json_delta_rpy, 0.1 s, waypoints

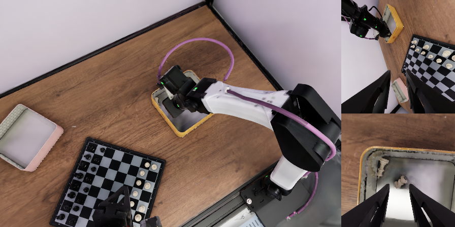R 401 -181 34, 40 7 -91, 17 -99 0, 39. L 197 79 206, 59 -49 -65, -57 32 -76, 29. Camera 152 -9 750, 29 -19 -94, -52 -86 2

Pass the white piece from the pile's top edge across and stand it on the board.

{"right": {"position": {"x": -0.8, "y": -2.4, "z": 17.4}, "rotation": {"roll": 1.4, "pitch": 2.6, "yaw": -5.3}, "grip": 0.46}, "left": {"position": {"x": -0.4, "y": -0.3, "z": -0.3}, "rotation": {"roll": 0.1, "pitch": 0.1, "yaw": -0.1}, "grip": 0.36}}
